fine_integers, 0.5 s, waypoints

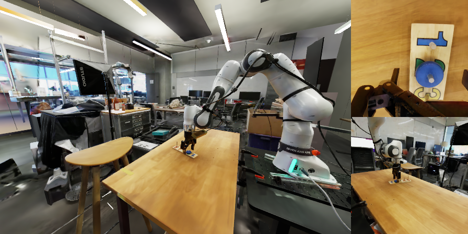R 563 101 21, 0 0 -100, 25 97 0, 83. Camera 253 811 442, 50 -84 -20, -86 -52 1
56298,10054,2110,3893,31160,-18,8336

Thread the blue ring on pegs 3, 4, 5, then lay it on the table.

55656,9783,2814,3939,31369,-96,8400
